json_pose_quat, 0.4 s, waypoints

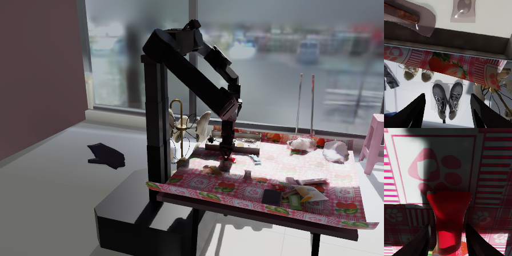R 396 -9 18, -1 -2 -100, 1 100 -2, 40. L 348 340 144, 0 0 -100, -97 -24 0, 52. Base. Camera 746 -1612 778, -30 89 -34, 95 32 0
{"right": {"position": [0.396, -0.009, 0.018], "rotation": [0.003, -0.003, -1.000, 0.008], "gripper": 0.040}, "left": {"position": [0.348, 0.340, 0.144], "rotation": [0.002, -0.788, 0.616, -0.001], "gripper": 0.052}, "base": [0.000, 0.000, 0.000]}

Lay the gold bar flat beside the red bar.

{"right": {"position": [0.401, -0.029, 0.057], "rotation": [-0.010, -0.068, -0.998, 0.004], "gripper": 0.051}, "left": {"position": [0.348, 0.339, 0.144], "rotation": [0.003, -0.788, 0.616, -0.004]}}
